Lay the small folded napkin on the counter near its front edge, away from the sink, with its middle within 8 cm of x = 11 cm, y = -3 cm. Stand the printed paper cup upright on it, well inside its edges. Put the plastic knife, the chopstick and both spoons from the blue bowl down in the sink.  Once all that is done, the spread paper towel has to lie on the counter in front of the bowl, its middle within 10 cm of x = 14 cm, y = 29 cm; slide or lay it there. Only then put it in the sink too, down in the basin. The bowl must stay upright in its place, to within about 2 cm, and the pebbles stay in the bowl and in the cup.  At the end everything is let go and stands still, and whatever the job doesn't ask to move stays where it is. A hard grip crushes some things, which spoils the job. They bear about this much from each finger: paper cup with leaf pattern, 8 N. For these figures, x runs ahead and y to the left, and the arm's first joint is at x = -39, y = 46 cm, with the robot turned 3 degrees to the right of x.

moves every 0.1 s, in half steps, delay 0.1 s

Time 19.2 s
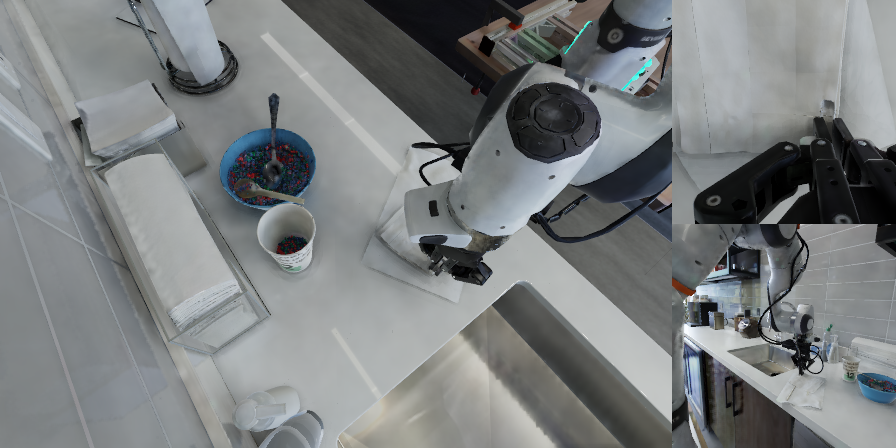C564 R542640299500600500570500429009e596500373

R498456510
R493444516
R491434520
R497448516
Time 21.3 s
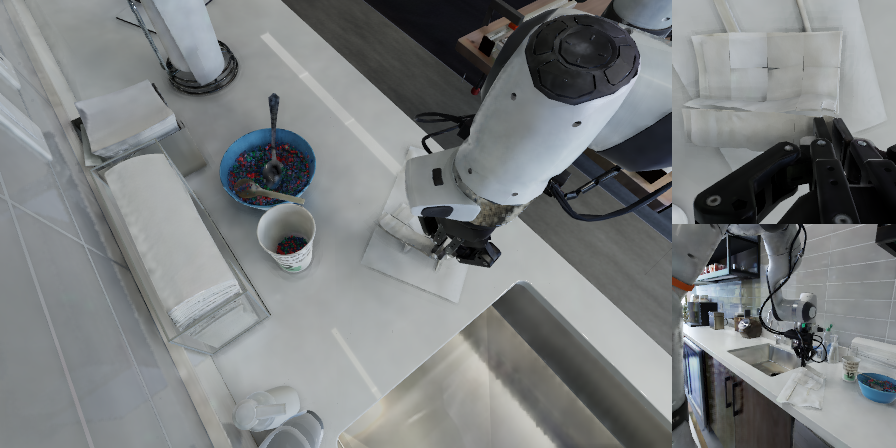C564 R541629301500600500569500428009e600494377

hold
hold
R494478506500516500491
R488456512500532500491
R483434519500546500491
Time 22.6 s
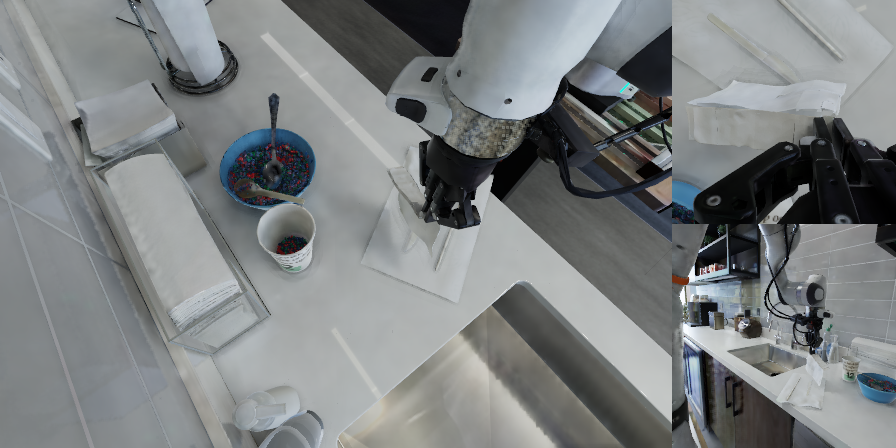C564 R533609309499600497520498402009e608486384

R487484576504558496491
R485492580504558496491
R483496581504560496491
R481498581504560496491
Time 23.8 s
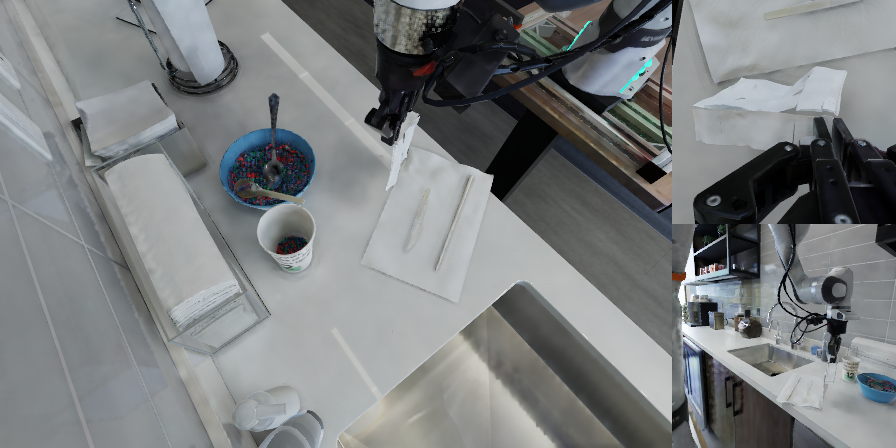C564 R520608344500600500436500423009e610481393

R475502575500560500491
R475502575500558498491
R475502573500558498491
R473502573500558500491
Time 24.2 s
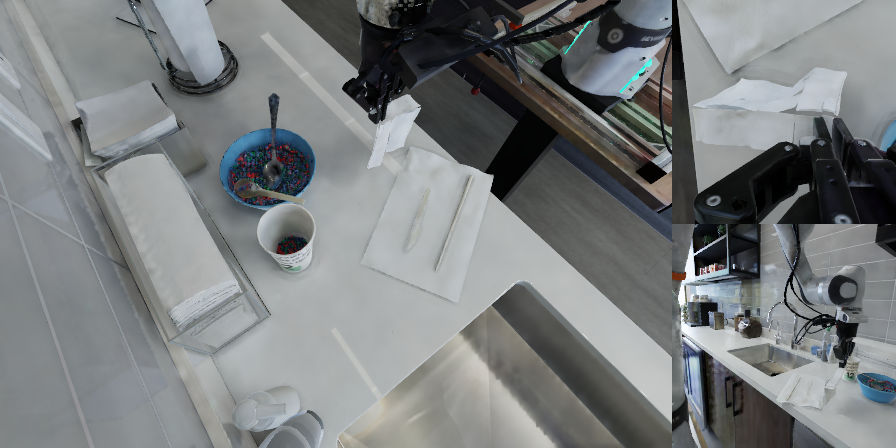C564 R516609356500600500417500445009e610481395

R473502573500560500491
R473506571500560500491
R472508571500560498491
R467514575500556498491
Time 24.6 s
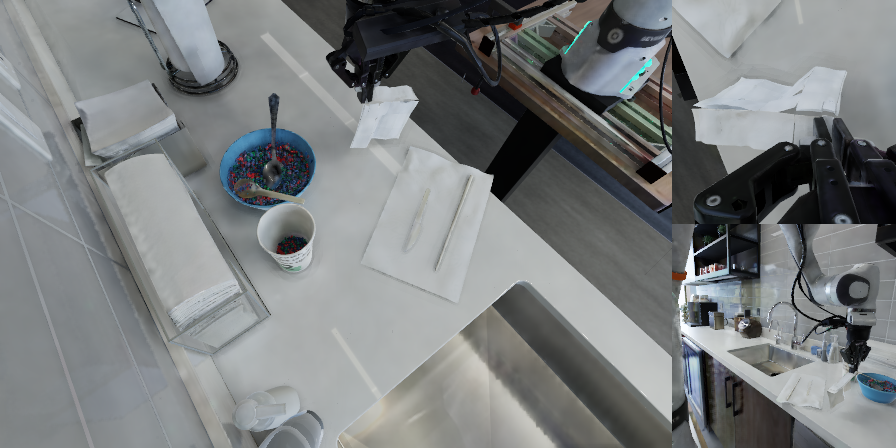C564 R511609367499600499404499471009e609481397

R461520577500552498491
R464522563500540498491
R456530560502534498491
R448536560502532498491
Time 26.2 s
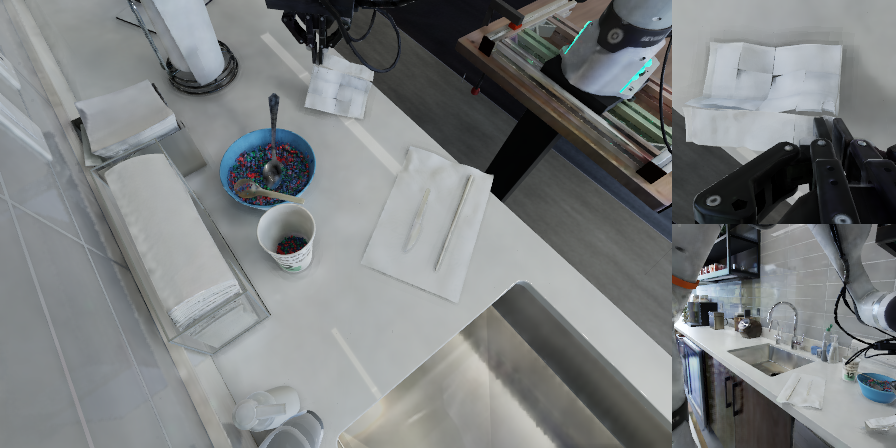C564 R490622406499600500401499516009e591492402

R436548564
R446542552
R446544554
R446546556
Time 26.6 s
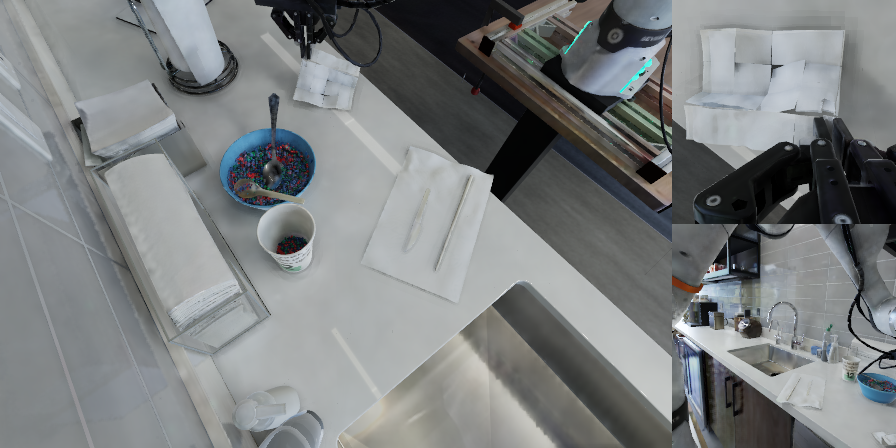C564 R483627416497600500401497516009e585499404

R442548562498500494491
R452542550498500494491
R450546552498498494491
R448546554496498494491
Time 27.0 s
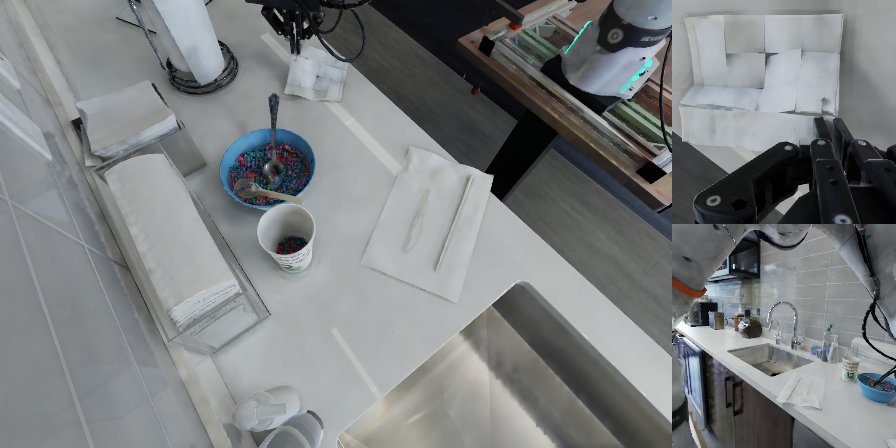C564 R477631425497600501401497516009e580504407

R444548558496498492491
R452544550496500494491
R454544544496500494491
R459540537496498494491
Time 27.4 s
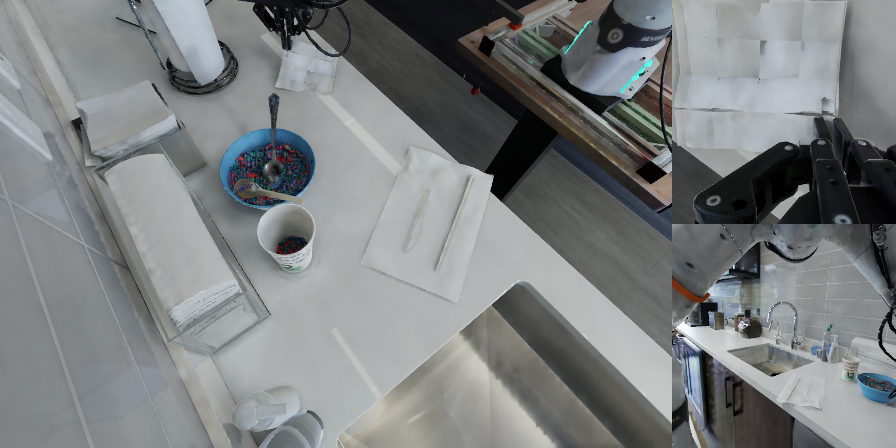C564 R471635434497600502401497516009e575511410

R463536529494498494491
R467534525494498494491
R473530521494500494491
R477528517494500494491
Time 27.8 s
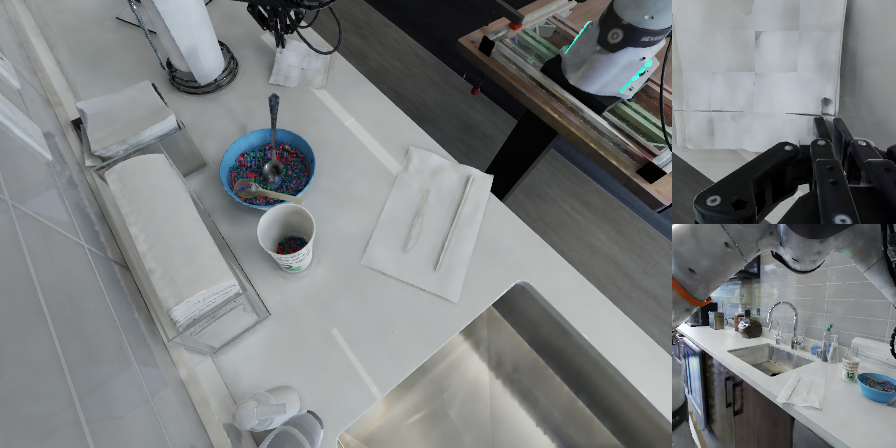C564 R467638439498600502401497516009e572517413

R482526513494500494491
R484526509494498494491
R484524509494498494491
R486524510494500496491
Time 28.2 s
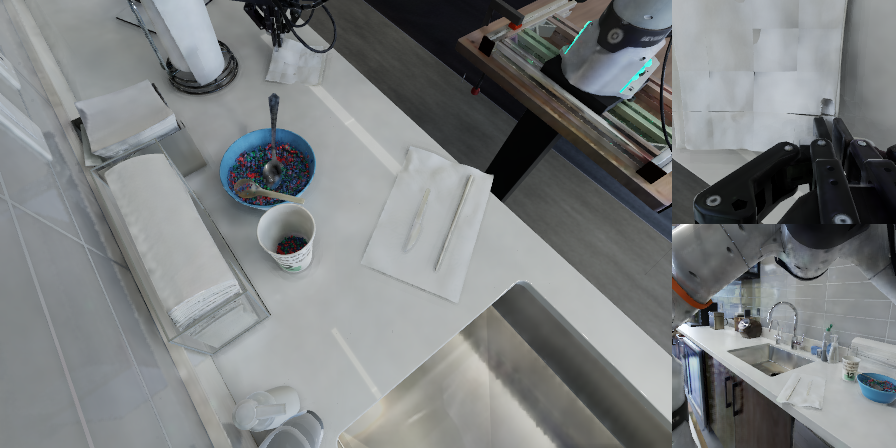C564 R465639442498600502401498516009e570520415

R488522508496500496491
R492520504496500494491
R496518500494500494491
R498518498494500494491
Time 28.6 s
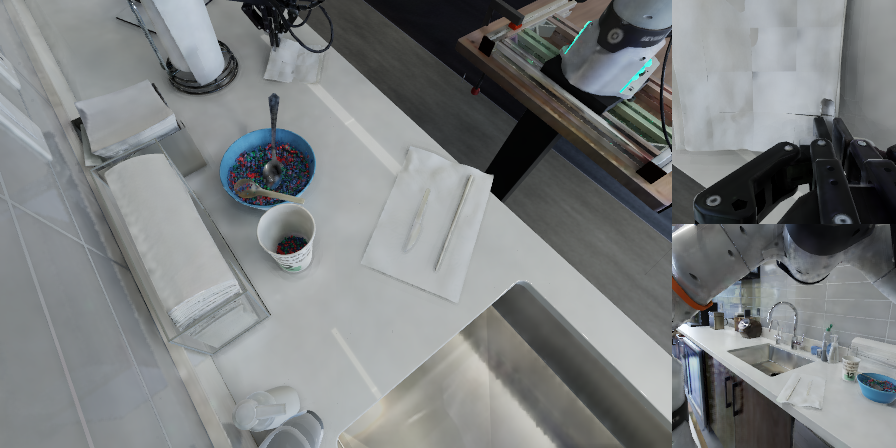C564 R463640444498600502401497516009e569523416

R500516500494500494491
R500516498494500494491
R498514500
R496510500
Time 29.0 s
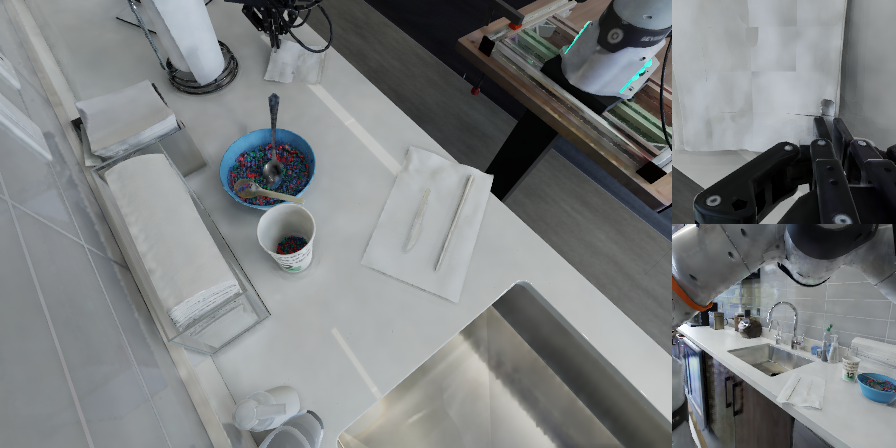C564 R463641443500600500401500516009e569524416

R496504500
hold
hold
hold
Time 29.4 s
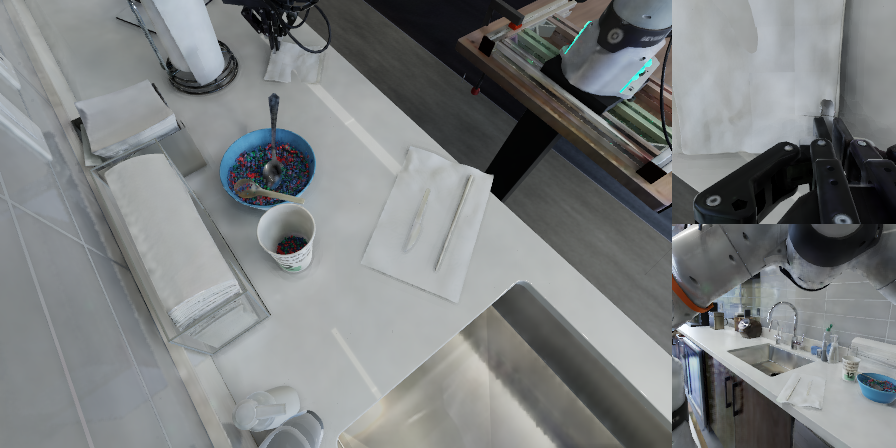C564 R463643444500600499401501516009e568526417

hold
hold
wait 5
R505458484502484500518
R505414470502470500518
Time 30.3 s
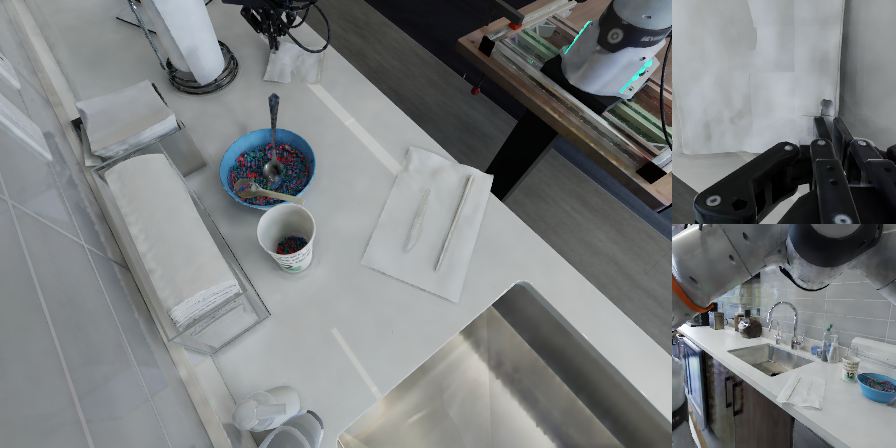C564 R462642443500600499401500515009e568525417

R510394432502460500517
R517388401502454500508
R526408391504458498500
R532432397504462496500
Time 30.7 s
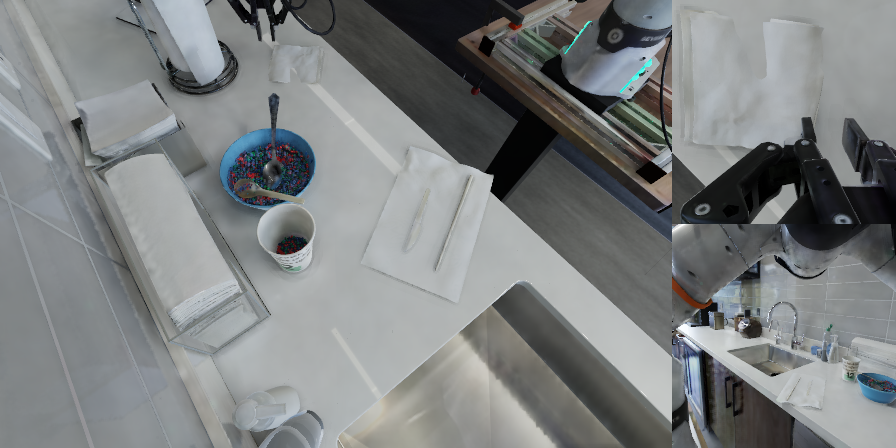C564 R460627431499600497400498494026e571518414

R533450411506466496500
R530470447506476498500
R528470453506476498500
R524466449506474498500
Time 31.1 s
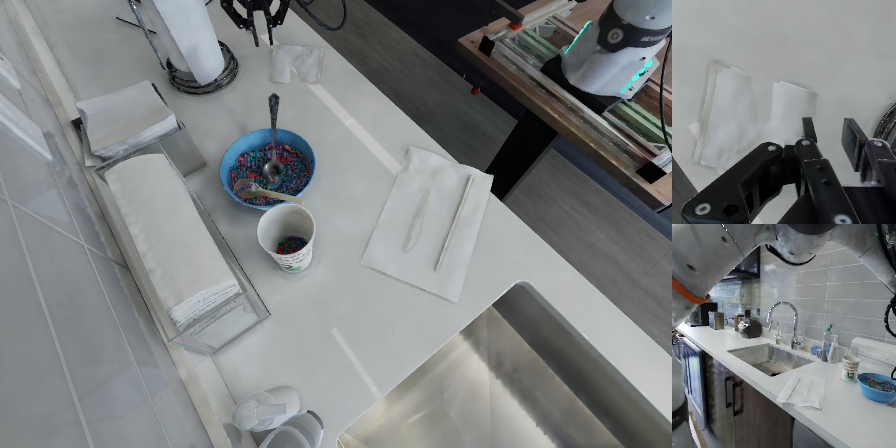C564 R462621417500600497402499480026e574512409

R522458435506472498500
R520464449506478500500
R520464443506476500500
R522466441506474500500
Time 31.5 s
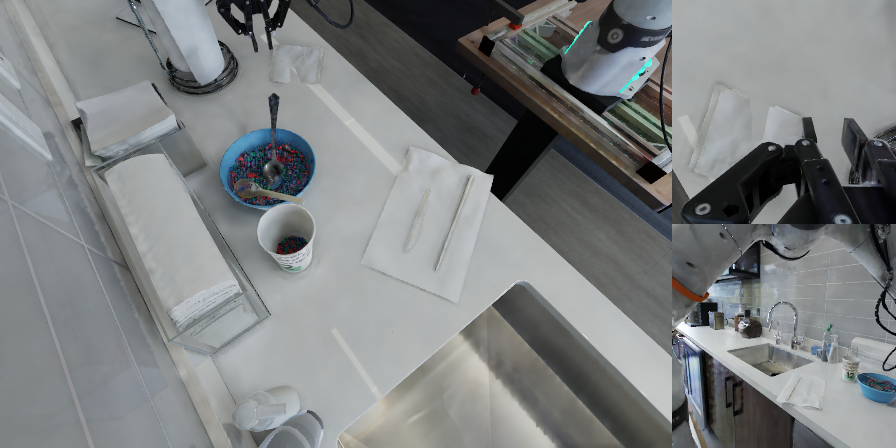C564 R463617408500600497405499469026e576509406

R520464431506472498500
R520470449506478498500
R518472445508476500500
R516476441508474500500
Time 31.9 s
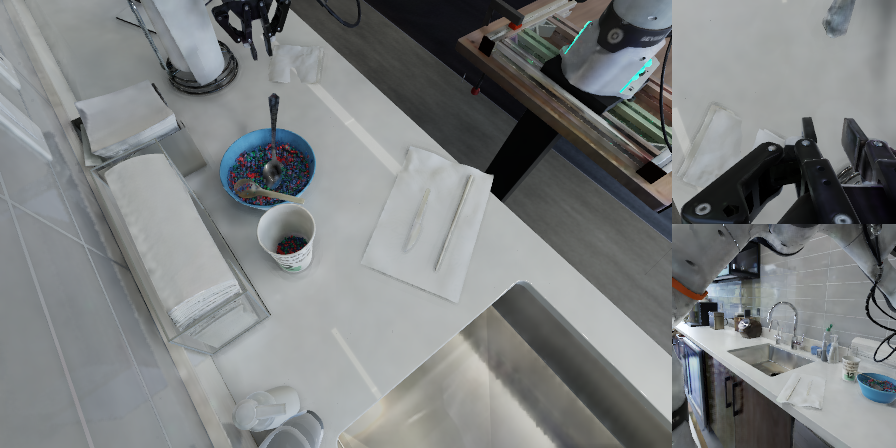C564 R464613397500600497409499458026e578507403

R517476429508470500500
R516482447506478500500
R512484442506476500500
R510488440508474500500
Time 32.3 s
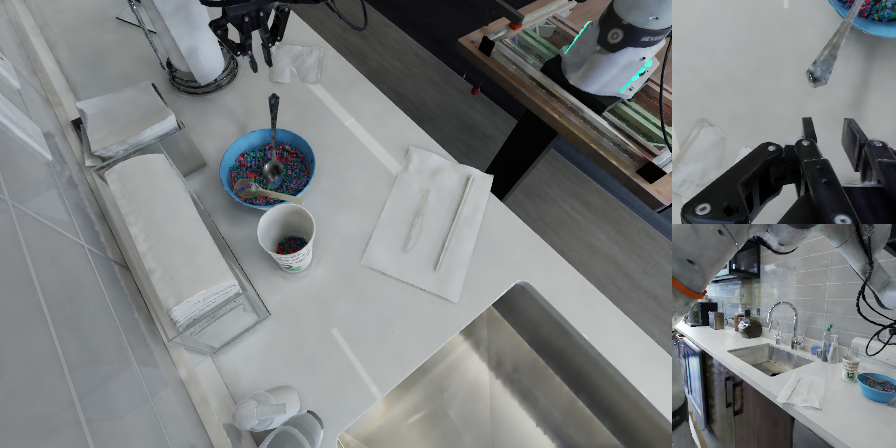C564 R466610386500600497415498447026e579506400

R510490430508470500500
R506490446508478500500
R502494440508476502500
R500500438506474502500
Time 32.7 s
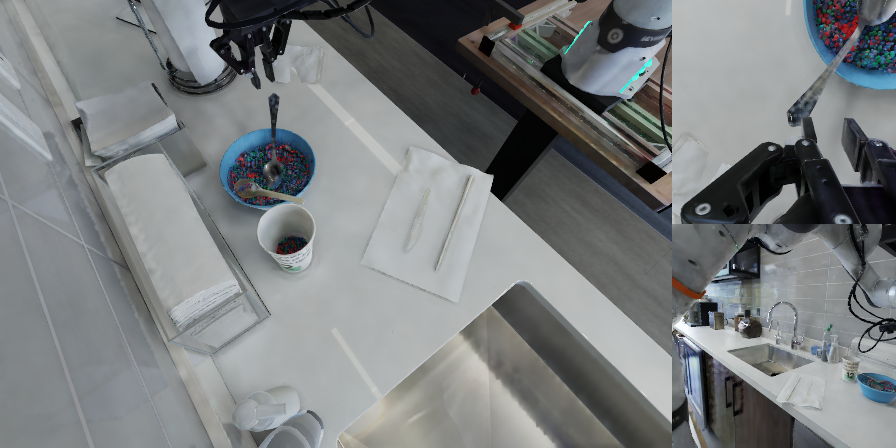C564 R468609374501600497422499437026e580506397

R499506426506472502500
R496508444508478502500
R492514442508478502500
R490520436508474502500
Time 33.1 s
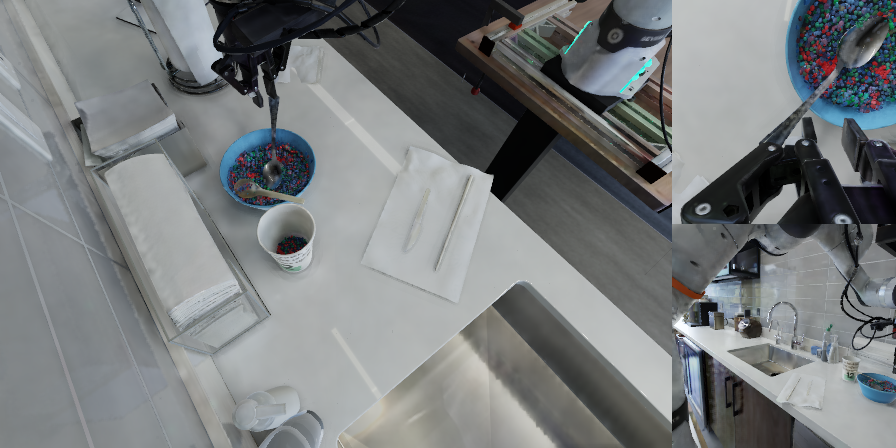C564 R470609362501600497431498427026e580507393

R491524426508472502500
R488522444508478502500
R486522439506478502500
R486522433506476504500
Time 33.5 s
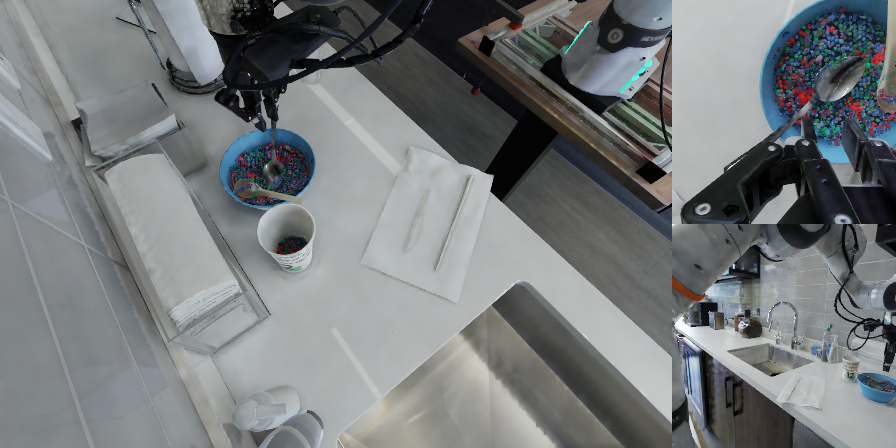C564 R471612352502600497439499420026e579510390

R487522427506474504500
R486520441508478504500
R486518447508480504500
R484516455506482504500
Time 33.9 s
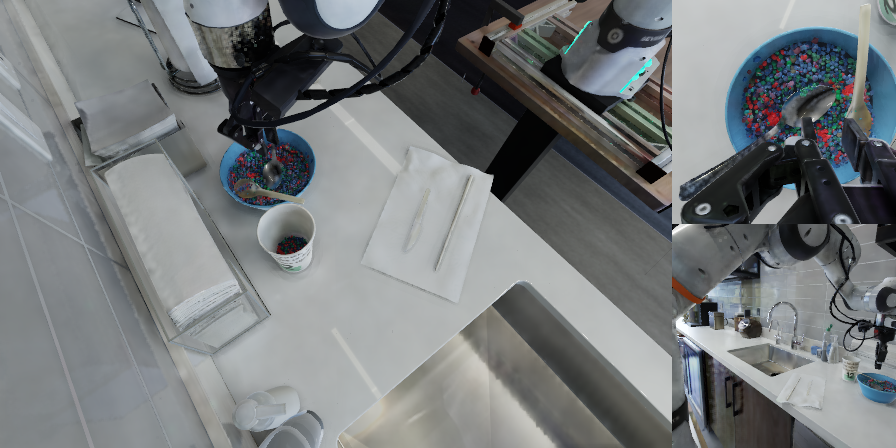C564 R472614341502600497449498414026e578514386

R483516461506484504500
R483514467506486504500
R483512473506488504500
R485510477506490504500
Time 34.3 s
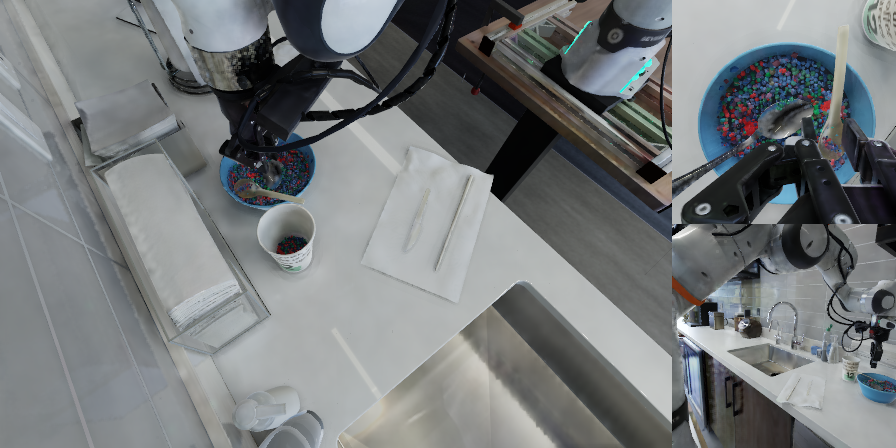C564 R472616335501600497455498411026e577517384

R485510481508490502500
R487510484508492502500
R485510481506492504500
R485510481506492504500
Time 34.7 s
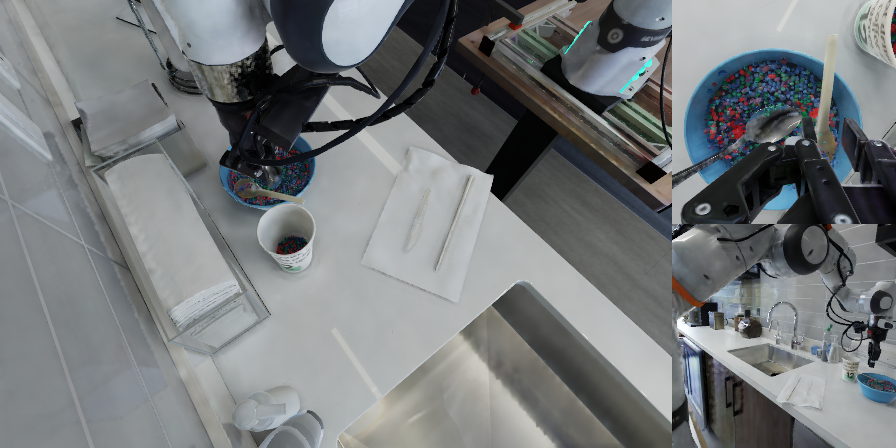C564 R472616332502600497459498409026e577520382

R486508488506494504500
R486508494506496504500
R486506500506496504500
R486506502506496504500
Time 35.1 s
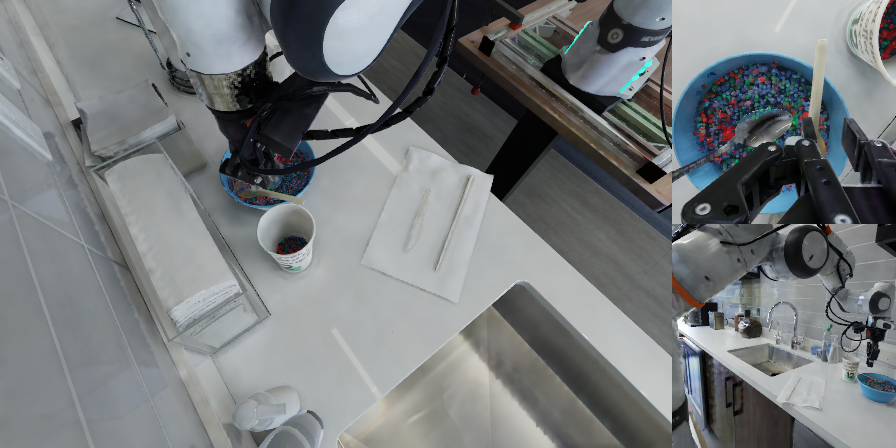C564 R472617329502600497460498408026e576521382

R486504504508498504500
R488504504508498504500
R490504500506500504500
R494504498
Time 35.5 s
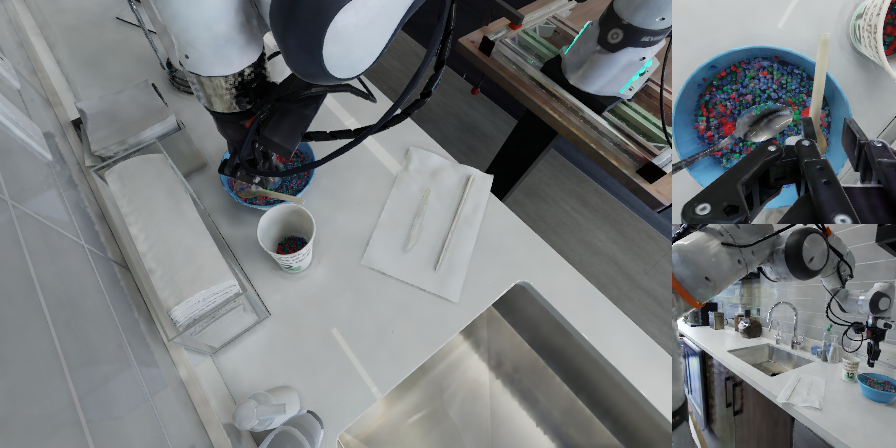C564 R471617330501600499462500407026e576522381

R496502498
hold
hold
hold
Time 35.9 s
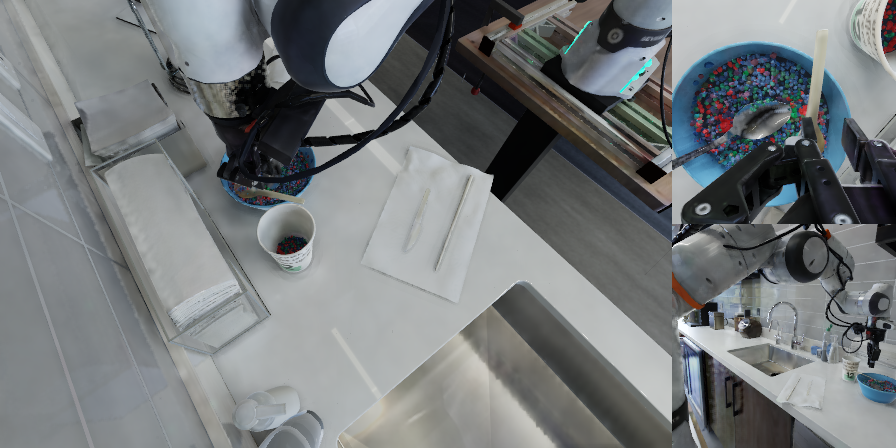C564 R470618329500600500462500408026e576523381

hold
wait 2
R502524504
R504544504
R504556504
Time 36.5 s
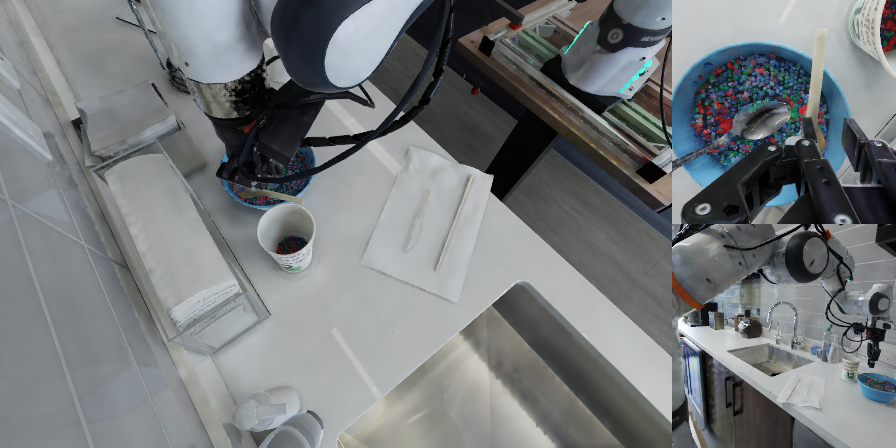C564 R470619330501600500461501408026e575524380

R500546504
R498542502498502502500
R496534502
R494530502
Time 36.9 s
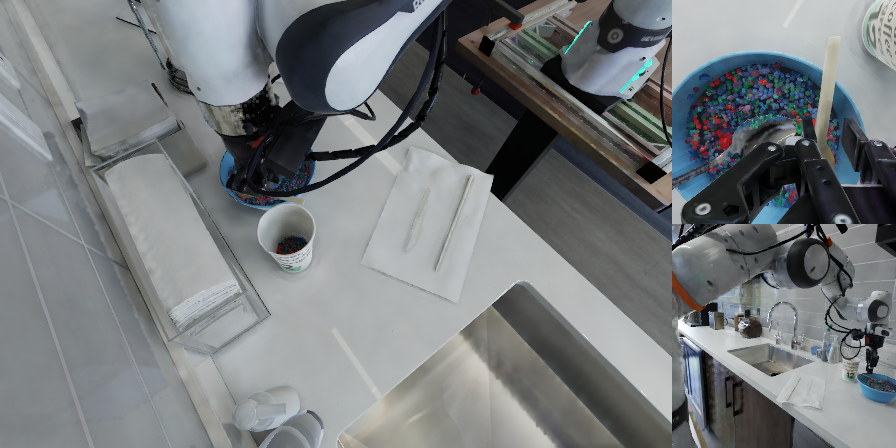C564 R471625330502600501461502408026e575527380

R494524502
R494522502
R494520502
R494520502
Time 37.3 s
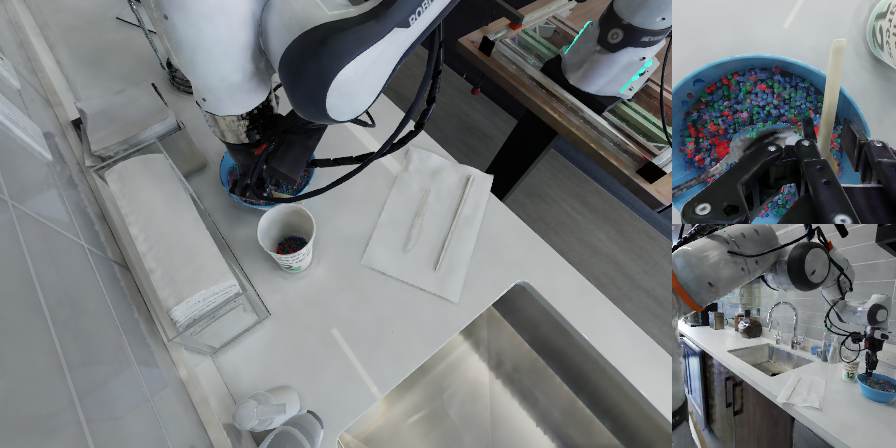C564 R472629330502600501461502408026e574528380

R494522502
R494524502498502504500
R494520502
R494514502
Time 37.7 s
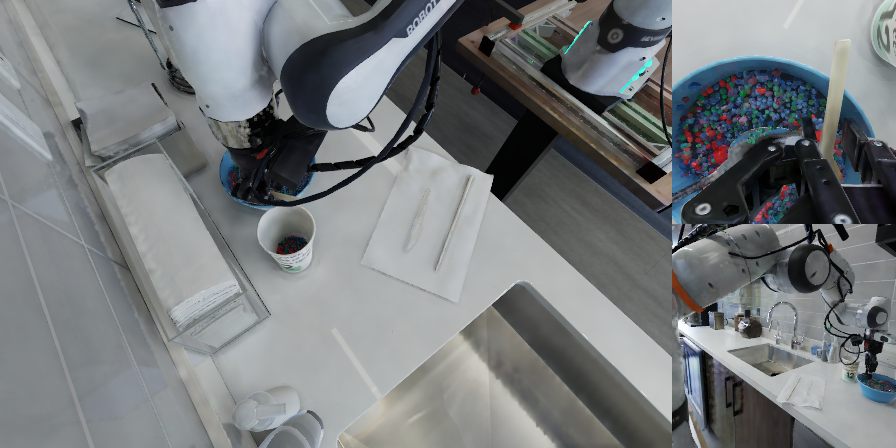C564 R472631330502600501460502408026e574529380

R494508500
R494506498
R494506498
R494506498
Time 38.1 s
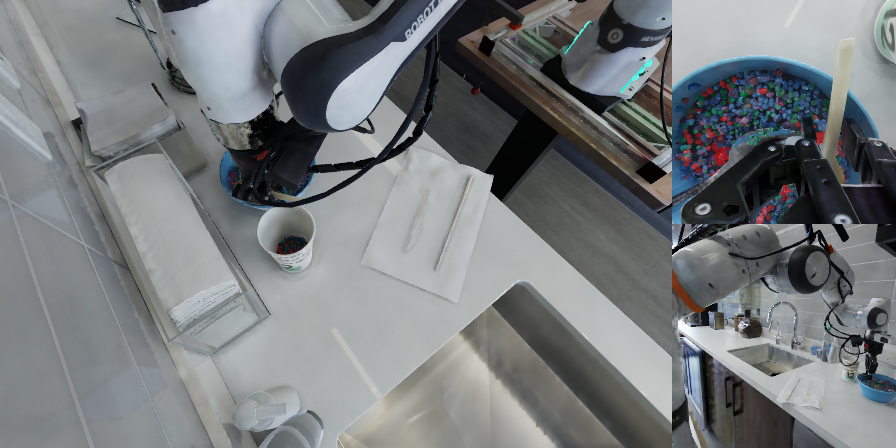C564 R471632331502600501460502408026e574530380

R496506498
R500504498
hold
R504500498
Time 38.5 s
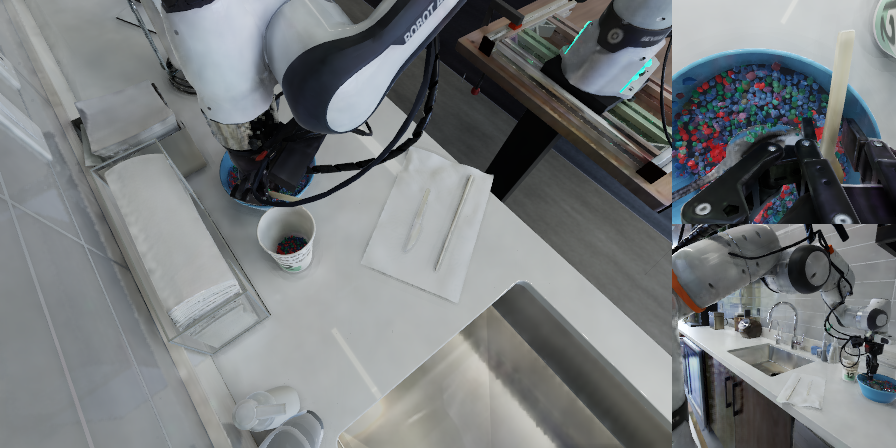C564 R470633331500600501460501408026e574530380

R506498498
R506498498
R506498498
R506496498
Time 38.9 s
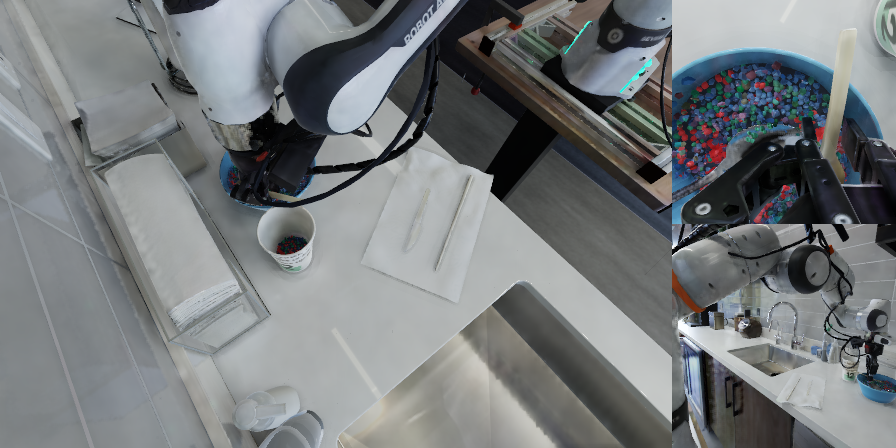C564 R470633331500600501460500408026e574530380

R506496498498500500474
R504496498498500500474
R504496498500500500477
R502494500500502498486
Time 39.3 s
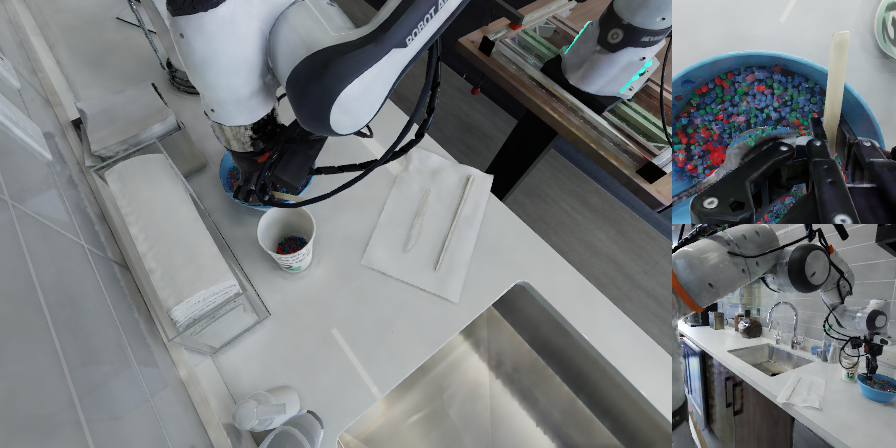C564 R471633330500600500460500408013e574529380

R500494500500502498489
R500496502500500498489
R500498502500500498489
hold
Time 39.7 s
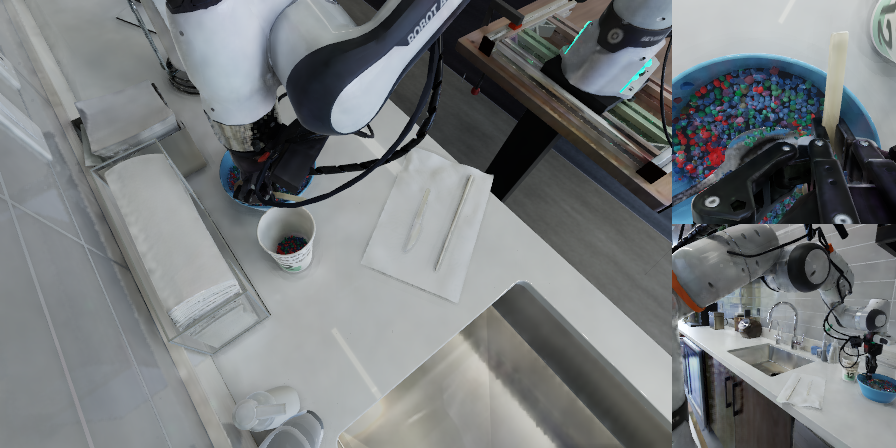C564 R471633330500600500459500409011e574529380

hold
R500498504
hold
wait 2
R496478500
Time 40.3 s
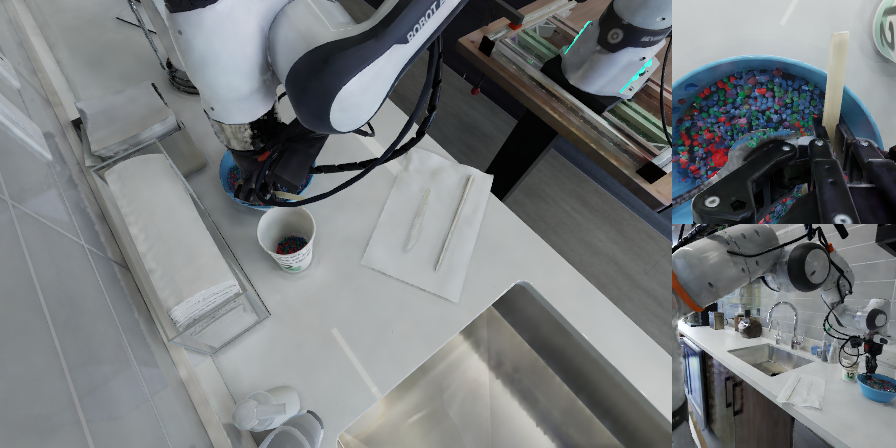C564 R471633330501600500459501409011e574528380

R498460500
R498426498500492502490
R500398498500486504490
R512374494500476506490
